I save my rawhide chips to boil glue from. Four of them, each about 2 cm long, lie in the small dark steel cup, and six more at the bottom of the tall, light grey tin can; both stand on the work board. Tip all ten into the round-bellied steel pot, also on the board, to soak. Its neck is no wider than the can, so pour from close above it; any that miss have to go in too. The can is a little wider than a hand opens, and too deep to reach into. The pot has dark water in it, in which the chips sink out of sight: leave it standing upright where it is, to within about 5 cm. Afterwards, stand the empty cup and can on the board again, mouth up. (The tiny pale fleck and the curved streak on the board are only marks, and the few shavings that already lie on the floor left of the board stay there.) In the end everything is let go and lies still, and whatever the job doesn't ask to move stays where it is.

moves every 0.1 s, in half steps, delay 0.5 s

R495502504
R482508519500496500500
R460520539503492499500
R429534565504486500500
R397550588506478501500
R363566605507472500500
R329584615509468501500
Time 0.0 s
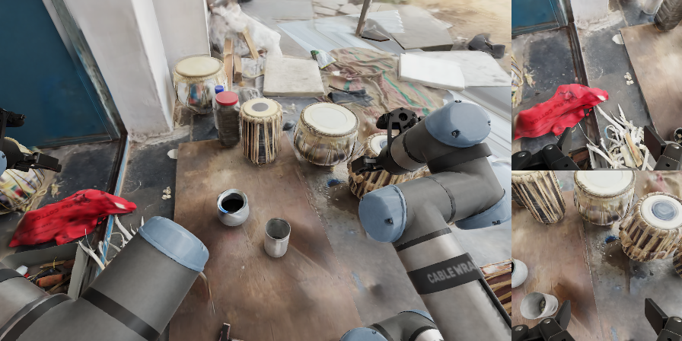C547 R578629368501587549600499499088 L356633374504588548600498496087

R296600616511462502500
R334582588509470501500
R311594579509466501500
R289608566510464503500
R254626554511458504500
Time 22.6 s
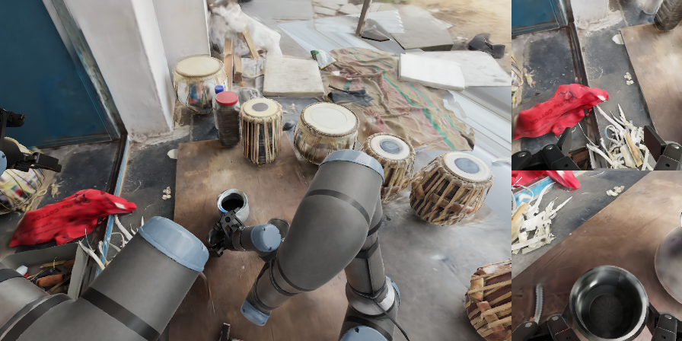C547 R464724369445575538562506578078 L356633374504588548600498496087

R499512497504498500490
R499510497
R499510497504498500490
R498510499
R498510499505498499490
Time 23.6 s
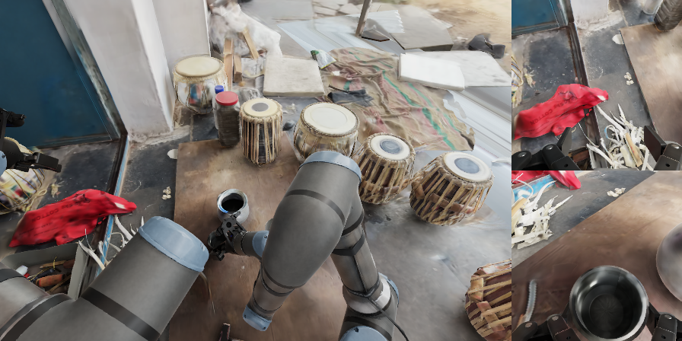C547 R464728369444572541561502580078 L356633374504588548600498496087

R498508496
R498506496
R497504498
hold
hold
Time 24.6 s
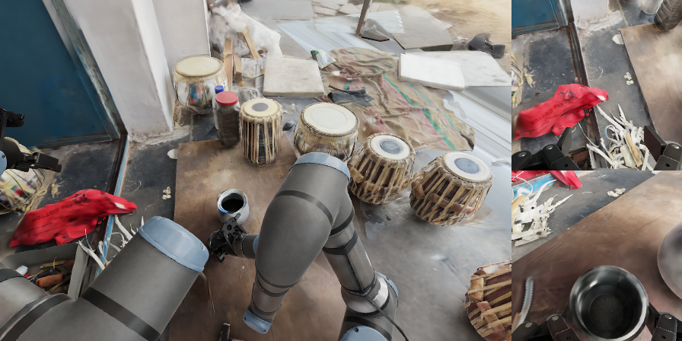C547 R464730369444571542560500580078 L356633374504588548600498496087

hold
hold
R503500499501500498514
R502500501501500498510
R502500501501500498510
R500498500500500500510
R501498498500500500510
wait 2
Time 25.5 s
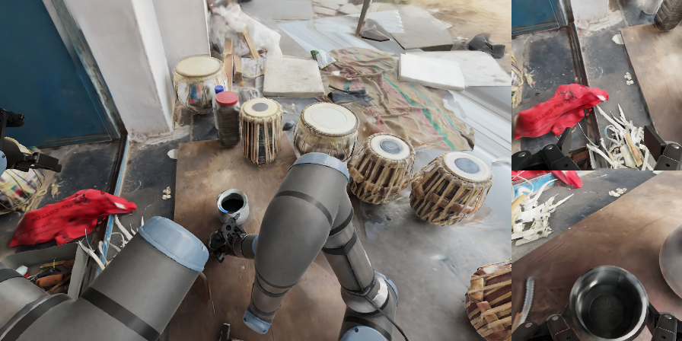C547 R464730369444571542560500580078 L356633374504588548600498496087

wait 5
R513484494
R527468486499500502500
R548436475
R566408467
R579386468499496502500
R588374473500490500500
R599370486500484500500
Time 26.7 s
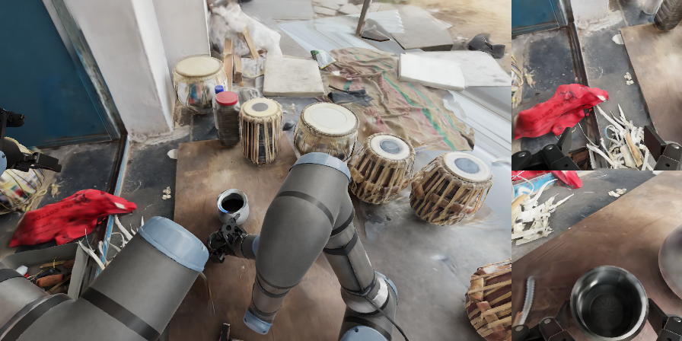C547 R465729368444571542560500580087 L356633374504588548600498496087

R606370498500480500500
R617378511500480500500
R626386519500478500500
R611412521500482500484
R591434519500486500484
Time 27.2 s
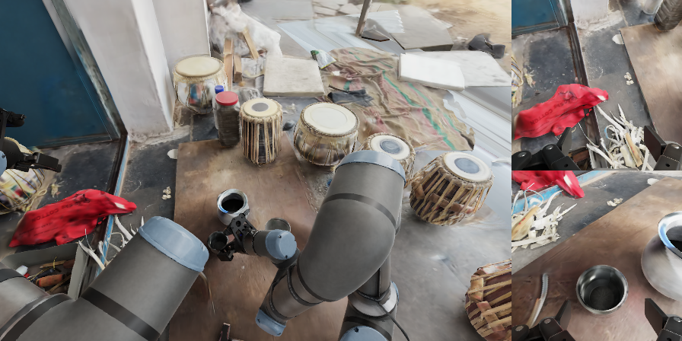C547 R475713364442571541558500582087 L356633374504588548600498496087

R574454516500490500484
R561468515500494500490
R553474513500494500492
R550478513
R546480513
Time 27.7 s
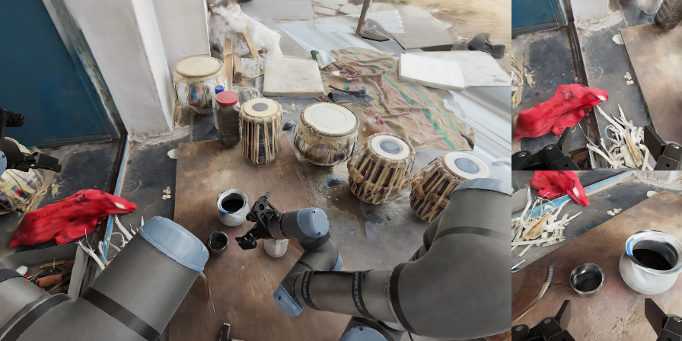C547 R491697366438571534549500587087 L356633374504588548600498496087

R547484514500496500482
R547486514500496500482
R548488512500496500482
R550490513500496500490
R550492513500496500491
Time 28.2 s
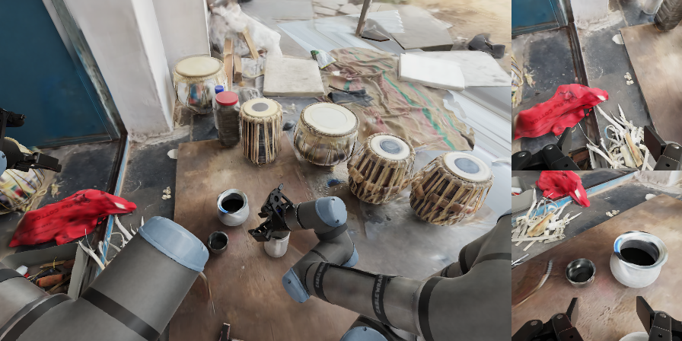C547 R500692368437571532545500589072 L356633374504588548600498496087

R550492513500496500500
R548492512500496500500
R549494511500496500490
R549496511500496500490
R551496512500496500490
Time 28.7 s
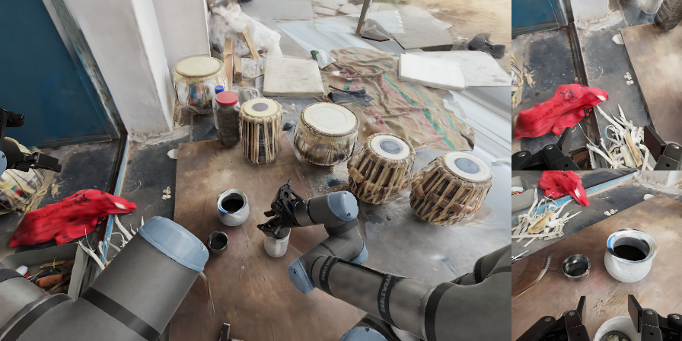C547 R507691369437571530543500590054 L356633374504588548600498496087

R551498512
R551498512500496500495
R549500511
R548502510
R539502509500498500500
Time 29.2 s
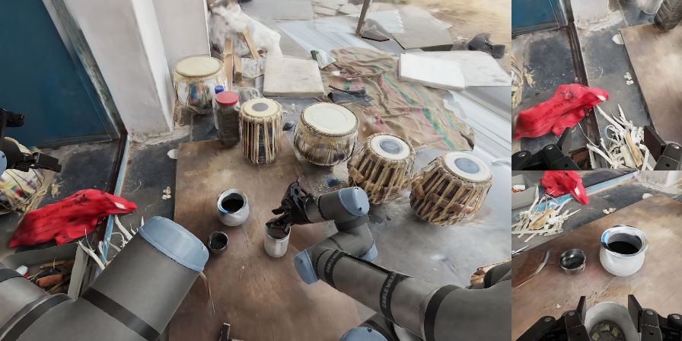C547 R514690371436571529541500591049 L356633374504588548600498496087

R535502507500498500500
R534502506
R531504507497498501500
R531504507
R529504506
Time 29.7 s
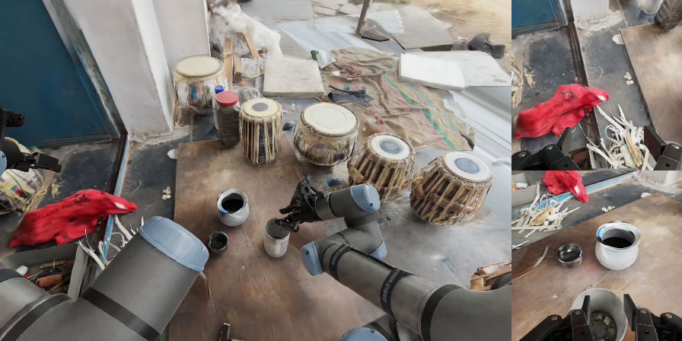C547 R521690372435571528540500592044 L356633374504588548600498496087

R527504505500498500500
R525504505
R523504504
R520504505
R519504504
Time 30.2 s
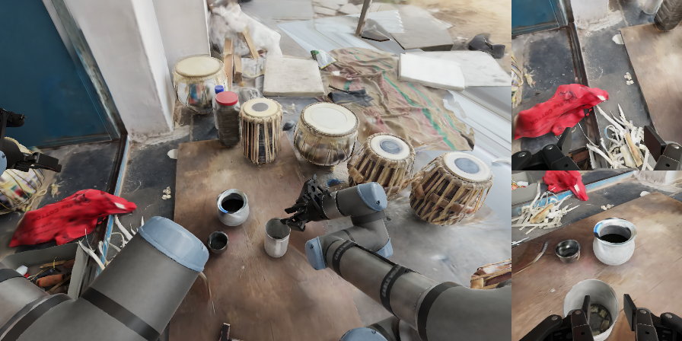C547 R525690373435571527539501592044 L356633374504588548600498496087

R517502503
R516502505
R514502504
R514502504
R512502503498498499500
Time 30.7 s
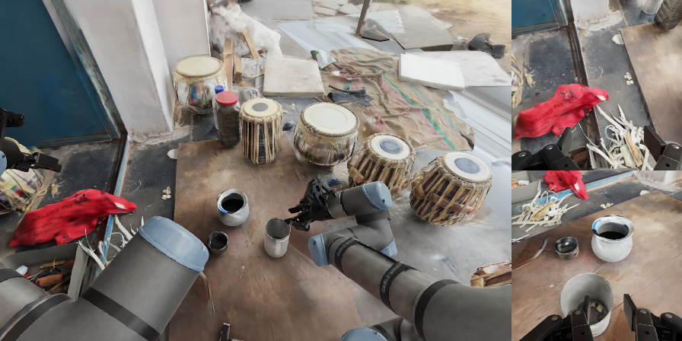C547 R528690373435571526538500593044 L356633374504588548600498496087

R512502503
R512502503
R512502503
R511502502
R510502503
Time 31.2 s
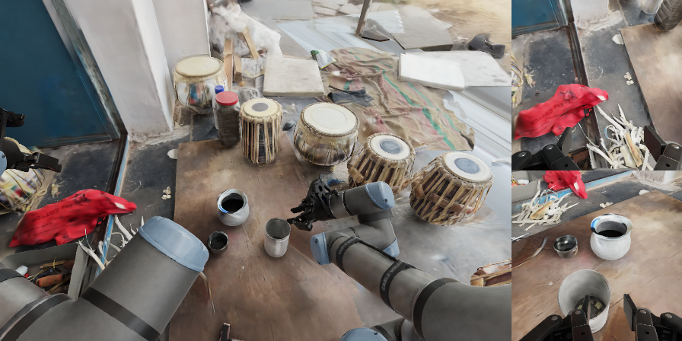C547 R530691374435571526538500593044 L356633374504588548600498496087

R510502503
R510502503
R511502504
R510502503
R508502502
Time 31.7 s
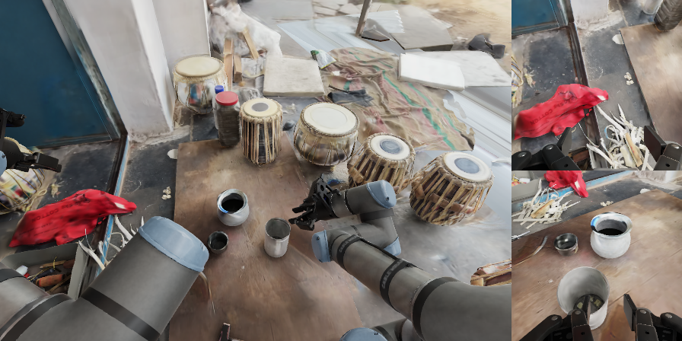C547 R531691374435571525537501593044 L356633374504588548600498496087

R506502501
R506502501
R503500502
hold
hold
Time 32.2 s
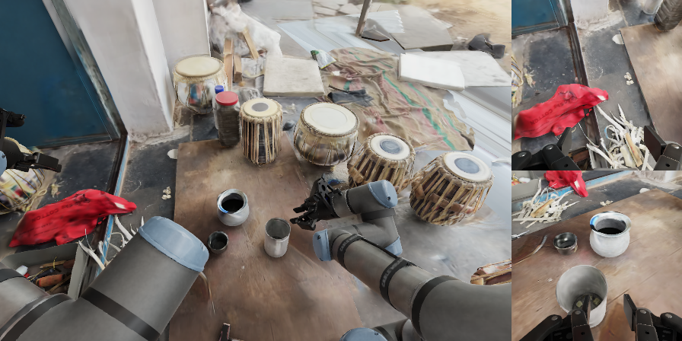C547 R532691374435571525537501593044 L356633374504588548600498496087

hold
hold
hold
R492510502
R484518504
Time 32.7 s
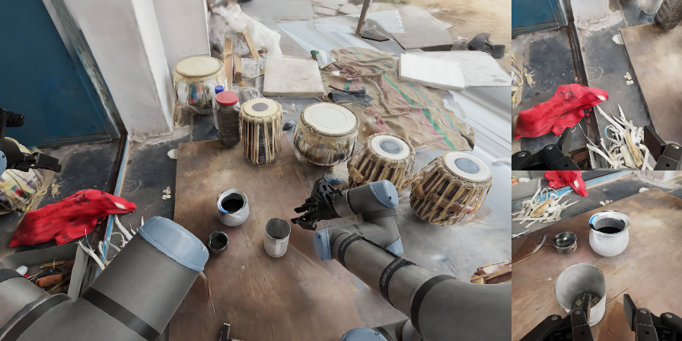C547 R533691374435571525537501593044 L356633374504588548600498496087

R477526507
R470534508
R468536507
R473532507
R474530505
R475528506
R476526505
R476524505
R479522504
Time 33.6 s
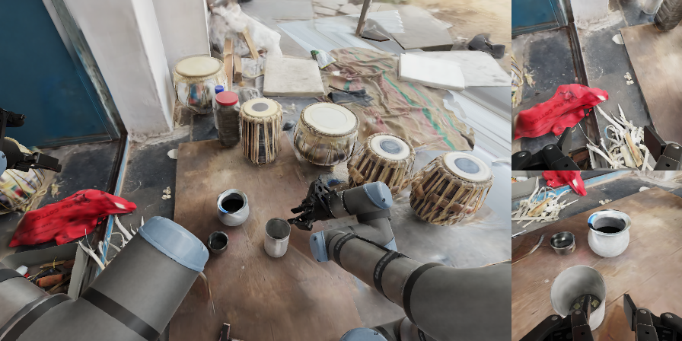C547 R530695376435571526537501593044 L356633374504588548600498496087

R479522504
R482520503
R484518504
R485516502
R487516502
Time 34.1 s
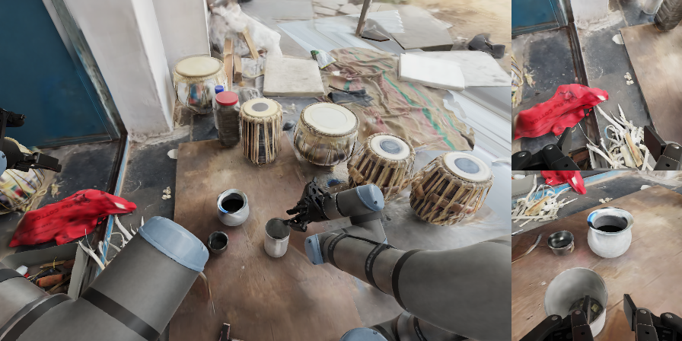C547 R526699377435571526537501593044 L356633374504588548600498496087

R487514502
R488512500
R488512500
R490510501
R491510499
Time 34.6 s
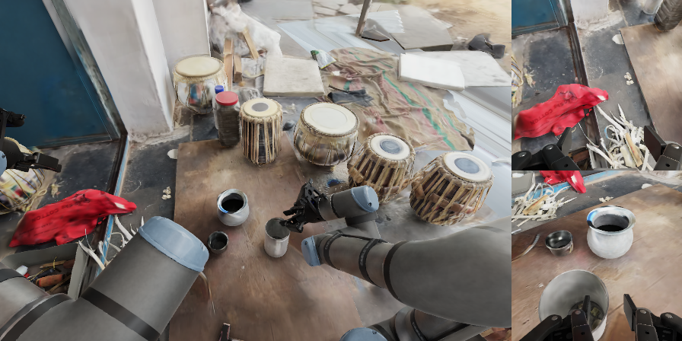C547 R524701378435571526537501593044 L356633374504588548600498496087

R491510499
R493508500
R493508500
R493508500
R493508500
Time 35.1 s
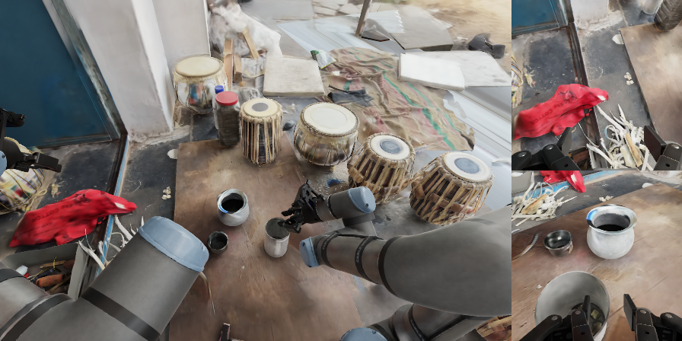C547 R523703378435571526537501593044 L356633374504588548600498496087

R491508499
R491508499
R491508499
R493508500
R494506499
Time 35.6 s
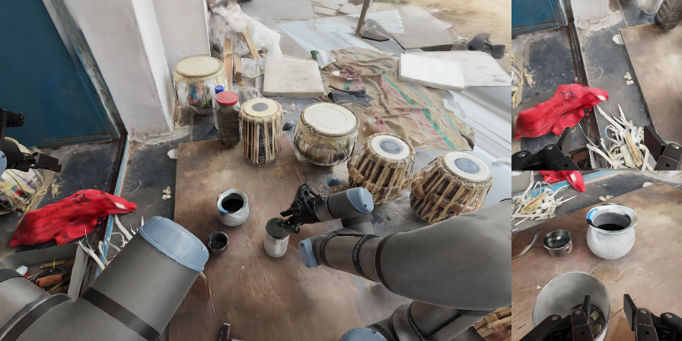C547 R522704379435571526537501593044 L356633374504588548600498496087

R496506500
R497504498
R497502498
hold
hold
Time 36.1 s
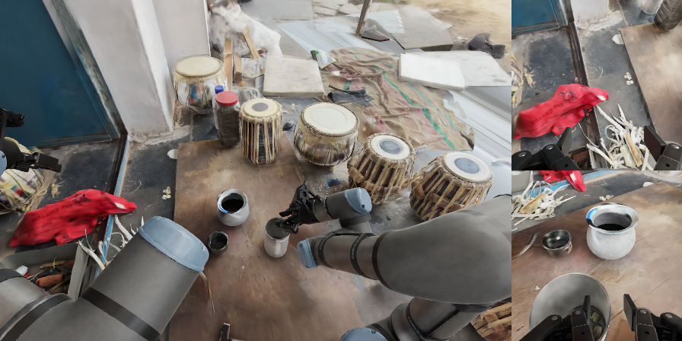C547 R521705379435571526537501593044 L356633374504588548600498496087

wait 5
R502500501502500501460
R502500501502500501460
R502500501502500501460
hold
R502500501500500500465
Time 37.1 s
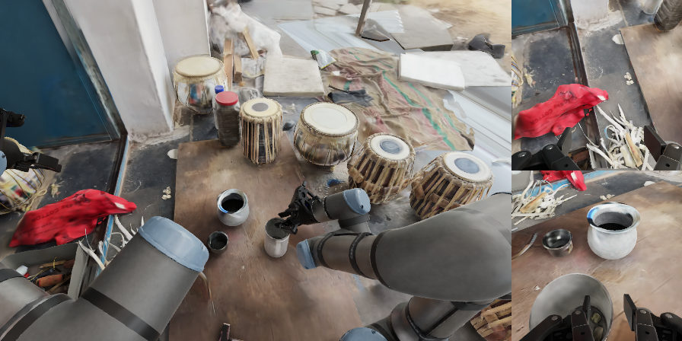C547 R520705379435571525537501593044 L356633374504588548600498496087

R502500501500500500479
R502500501498500499490
R500500500498500499490
R500500500500500500490
hold
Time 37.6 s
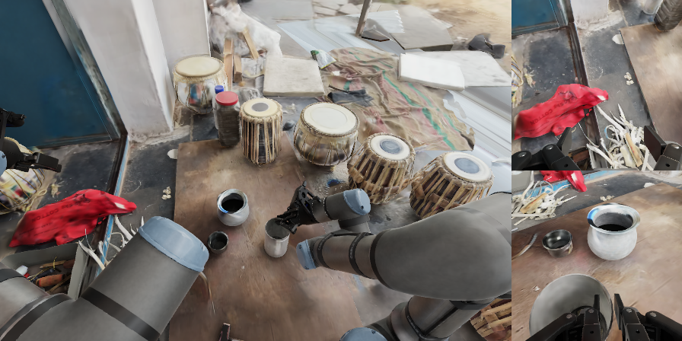C547 R520705379434571526537500593010 L356633374504588548600498496087

hold
hold
hold
R492488505498502499490
R486476508497504498490
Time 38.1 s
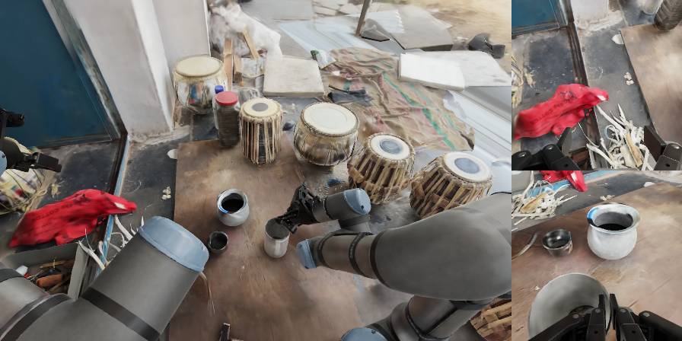C547 R520705379435571525537501593010 L356633374504588548600498496087

R477468512486514496490
R468462516478524494490
R463466515469534493490
R461472514463540492490
R461478514461544491490
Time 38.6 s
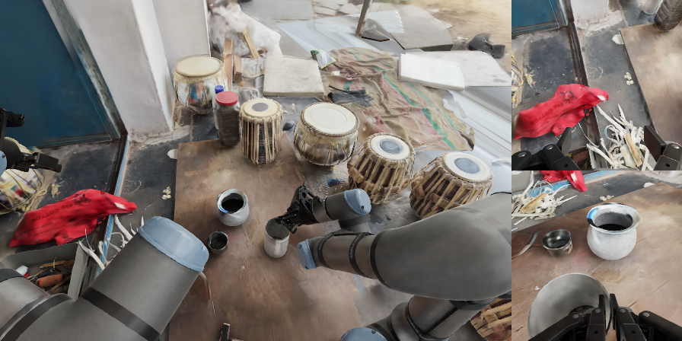C547 R521705379435571526537501593010 L356633374504588548600498496087

R461484512459546490490
R459488511459546490490
R459492511457546491490
R457494509457546491490
R455494508457546491490
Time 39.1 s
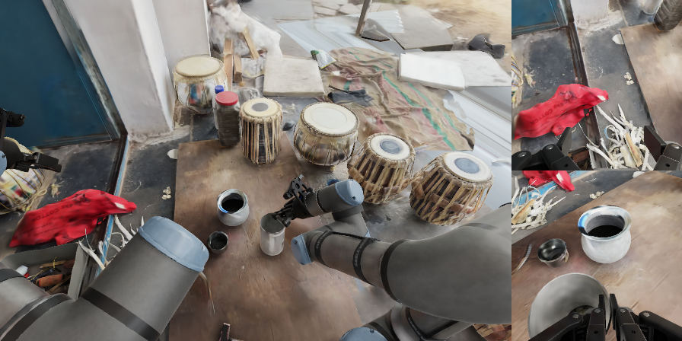C547 R516700381441577525551512585010 L356633374504588548600498496087

R454494507458546489490
R451494508459546490490
R460496504467536492490
R460496504469534493490
R459494503469534493490
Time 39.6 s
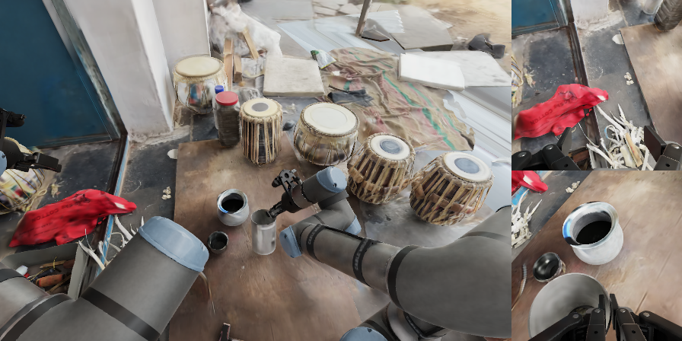C547 R510700383451585520571526566010 L356633374504588548600498496087

R464494502474530494490
R460492502472530493490
R457490502472530493490
R460490502474528494490
R457486502474530494490
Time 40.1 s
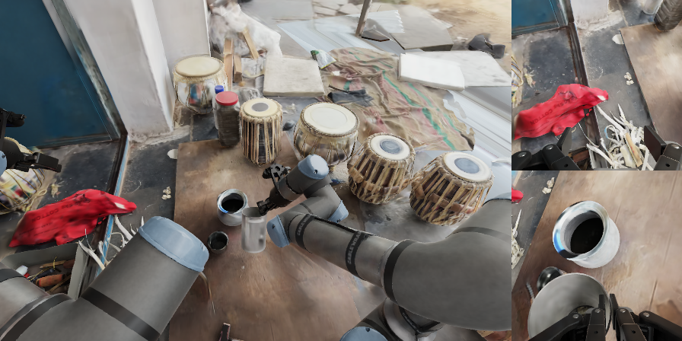C547 R505699384458590513584533544010 L356633374504588548600498496087

R455484501472530493490
R455482501472530493490
R453480500472530493490
R453478500474528494490
R452476499474528494490
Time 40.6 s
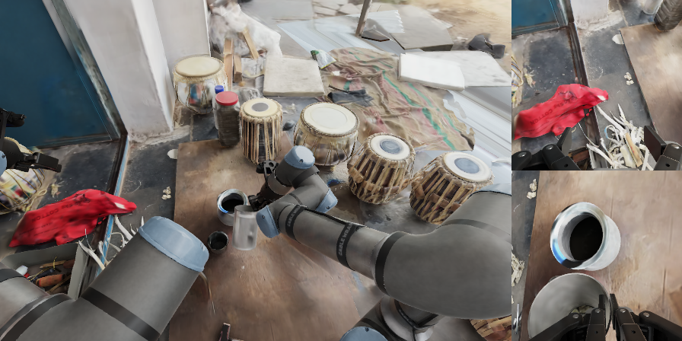C547 R499698385462593506590535525010 L356633374504588548600498496087

R457478498478524494490
R447470499474528494490
R438462498469532493490
R427448498465538493490
R418436498461542491490
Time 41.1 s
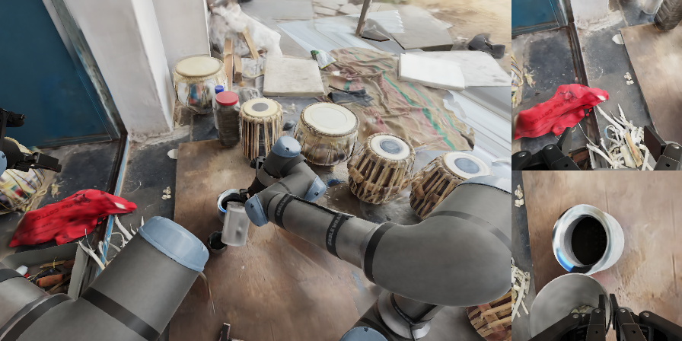C547 R493695385466594498594534506010 L356633374504588548600498496087

R432448497469534493490
R451462496478524494490
R470476496488512497490
R483488497494506499490
R490492497
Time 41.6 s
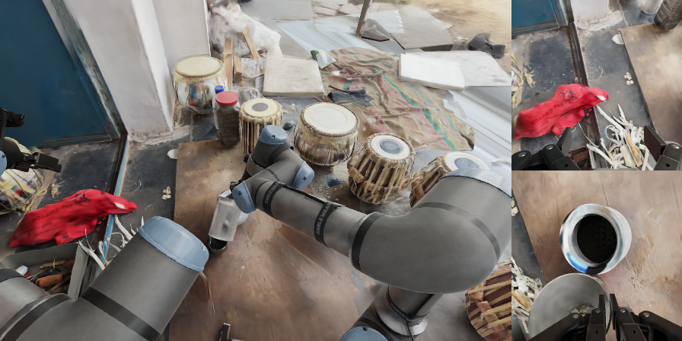C547 R485690385468594489594530485010 L356633374504588548600498496087

R492496498
R495498497
R497498498
hold
hold
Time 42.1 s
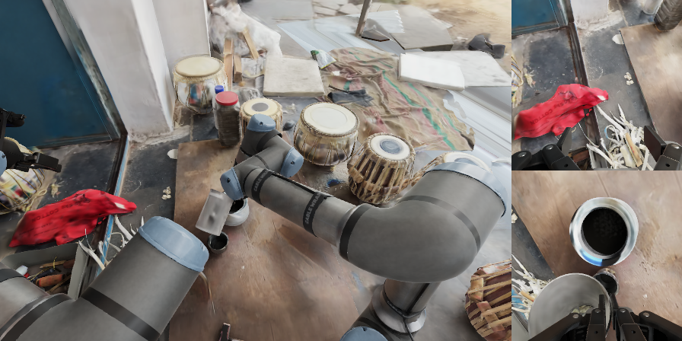C547 R479685385469594484593526473010 L356633374504588548600498496087

hold
hold
R502510504489502503490
R505520508478506506490
R506530513465508507490
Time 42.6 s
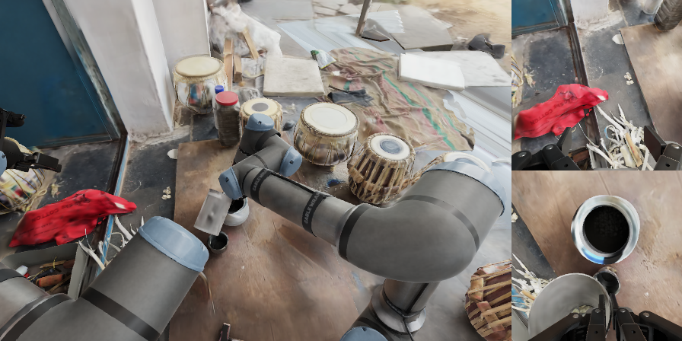C547 R478685385469594483593526473010 L356633374504588548600498496087

R510536518457510509490
R510534518458510508490
R510532518455512508490
R510530518454512510490
R510526518457512509490
R510524518457510509490
R510522518459510511490
R510520518460510509490
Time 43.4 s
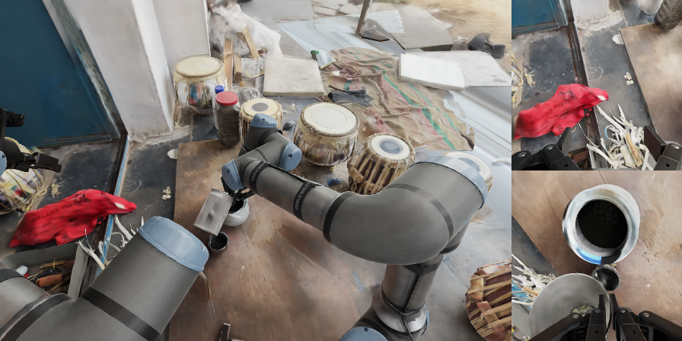C547 R479690386465588468591523465010 L356633374504588548600498496087

R510516515467508508490
R510512515463510508490
R510510515457510509490
R509506512463510508490
R508502514457510509490
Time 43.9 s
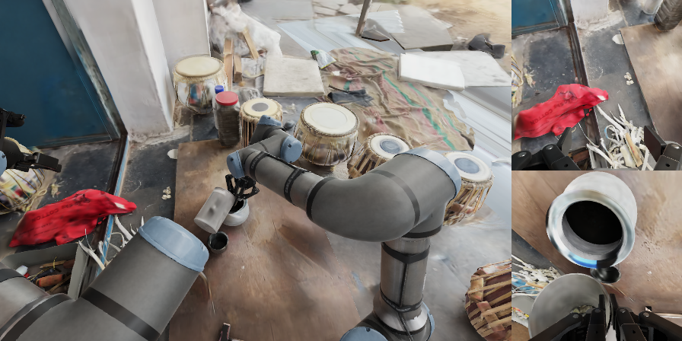C547 R480693388459577451588519455010 L356633374504588548600498496087

R508500514457512509490
R506498513460510509491
R507496511457510509491
R507496511460510509491
R507494511460510509490
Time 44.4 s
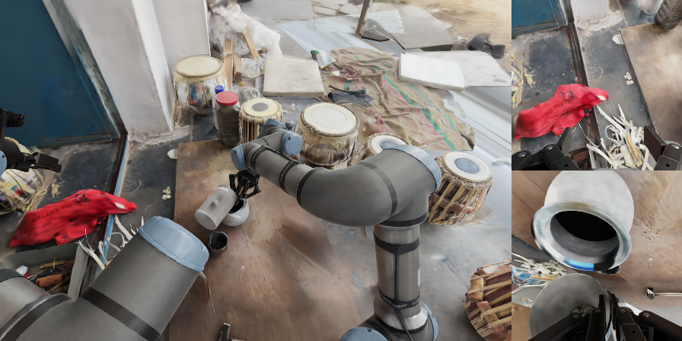C547 R481695390453564439585513449010 L356633374504588548600498496087

R507496511468510507491
R507496511468508507491
R508496510471508506491
R508496510470508508491
R507496509470508508491
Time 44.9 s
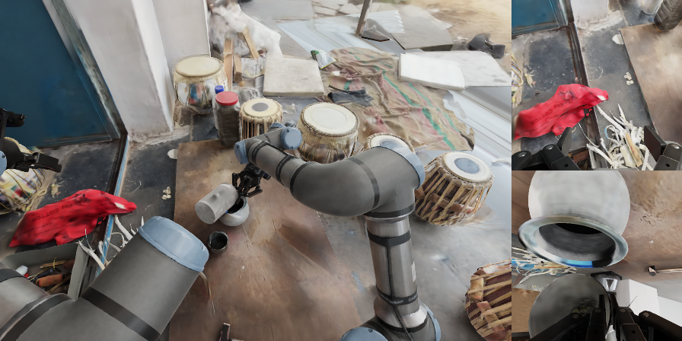C547 R481694391447547429582505443010 L356633374504588548600498496087

R507496509475506506491
R507496509474506505491
R507496509474508505491
R507496509471508506491
R508496510471508506491
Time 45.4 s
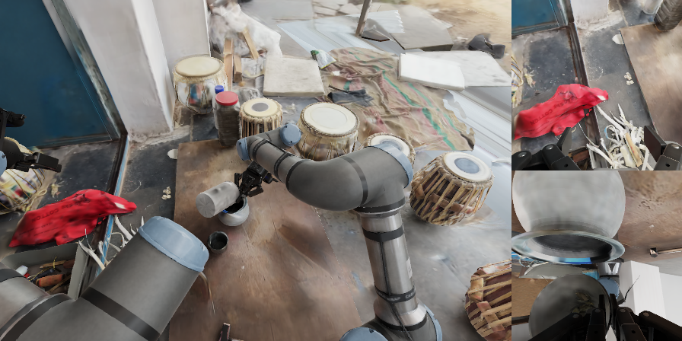C547 R482694392443533425579499439010 L356633374504588548600498496087

R507498509476506505491
R507498509474506505491
R508498507474506505491
R508498507479506504491
R506500506485504502491
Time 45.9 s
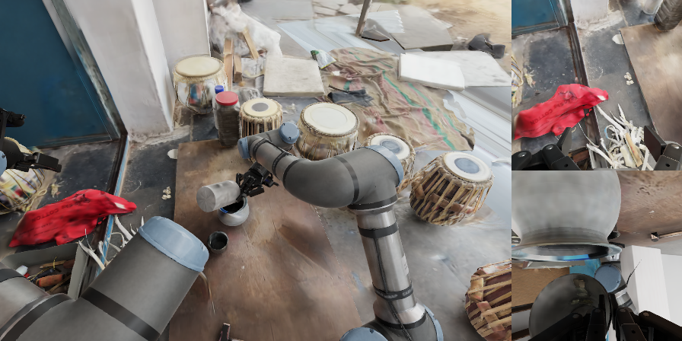C547 R482693393440521423578493437010 L356633374504588548600498496087

R506500506490504501491
R505500503
R505502503
R505502503
R505502503
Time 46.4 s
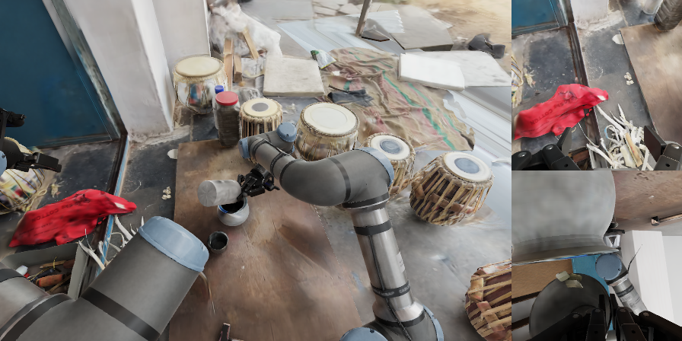C547 R483692393437509423576487437010 L356633374504588548600498496087

hold
hold
hold
hold
hold
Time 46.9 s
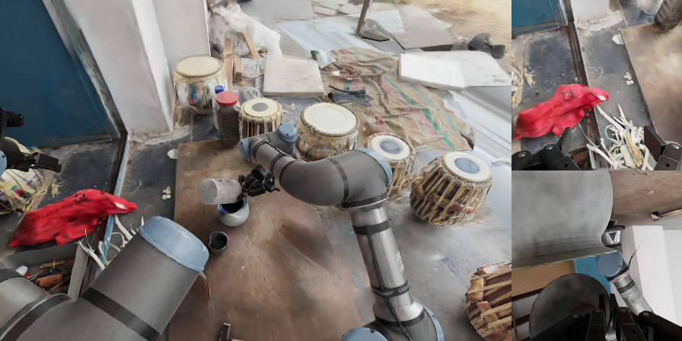C547 R483692394437507423576485436010 L356633374504588548600498496087

hold
R508498495510496503491
R515496490520490505491
R525494485533484510491
R535488481544480512491
R537490480552478514491
R540490480555476517491
